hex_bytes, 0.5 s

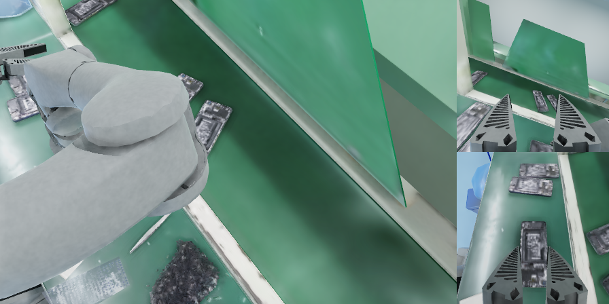R -318 798 488, -21 94 28, 81 0 59, 71. L -362 633 630, 74 39 54, 66 -33 -67, 119. Camera 834, 0 85 53, 100 0 0

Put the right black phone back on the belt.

81986E6AD800800800B2680080080080080080001D
